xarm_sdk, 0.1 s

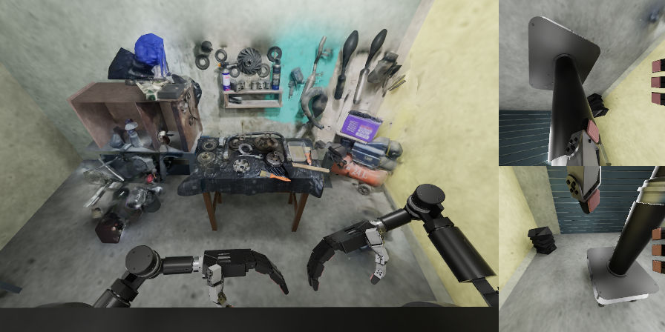R 306 -354 218, -88 43 20, 1 44 -90, 117, tips -38 84 168, 68 210 227, 67 238 202, 64 257 170. L 250 22 180, -77 -61 18, -31 60 74, 122, tips -35 -91 164, 69 -223 214, 65 -250 189, 61 -267 155. Base. Camera 108 -2 929, 71 0 -71, 0 -100 0
right.set_servo_cartesian([305.9, -353.8, 218.3, -77.2, -23.2, 58.9])
right.set_gripper_position(850)
right.move_thumb(-37.6, 84.1, 167.5)
right.move_index(67.6, 210.2, 226.7)
right.move_middle(66.7, 238.5, 202.4)
right.move_ring(63.9, 257.0, 169.7)
left.set_servo_cartesian([249.7, 21.9, 180.4, 76.0, -40.7, -42.3])
left.set_gripper_position(850)
left.move_thumb(-34.9, -90.9, 163.8)
left.move_index(68.5, -223.1, 214.1)
left.move_middle(64.9, -250.0, 188.6)
left.move_ring(61.0, -266.7, 155.0)
base.move(0.0, 0.0, 0.0)

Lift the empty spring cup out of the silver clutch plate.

right.set_servo_cartesian([306.1, -353.9, 218.4, -77.2, -23.3, 58.9])
right.move_thumb(-37.4, 84.5, 166.9)
right.move_index(67.9, 210.3, 226.8)
right.move_middle(66.5, 238.5, 202.4)
right.move_ring(64.4, 257.2, 169.8)
left.set_servo_cartesian([249.7, 22.1, 180.3, 76.0, -40.7, -42.3])
left.move_thumb(-34.3, -91.1, 164.0)
left.move_index(68.8, -223.2, 214.2)
left.move_ring(61.6, -266.9, 155.0)
base.move(9.3, -0.7, 0.3)
